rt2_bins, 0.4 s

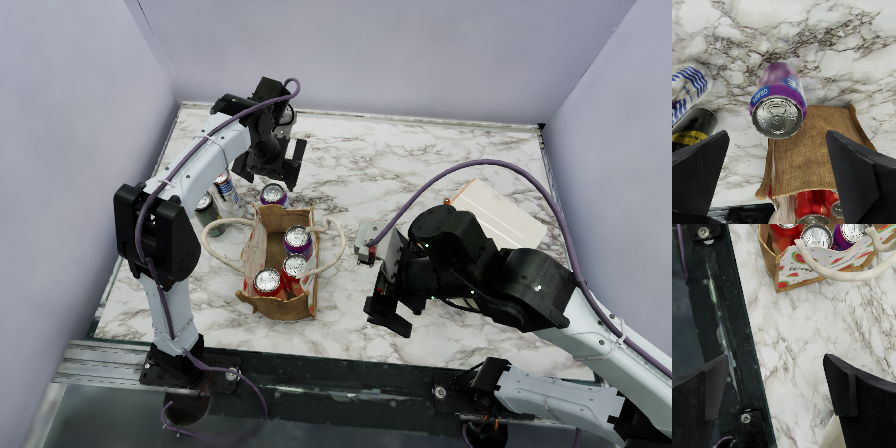R 121 -57 265, 14 72 -68, 98 -20 0, 88. L 403 178 154, 32 -5 -95, -15 -99 1, 90. Camera -83 5 855, 48 2 -88, 8 -100 2

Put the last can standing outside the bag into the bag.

0 128 128 128 128 128 128 4 129 128 104 128 126 128 0
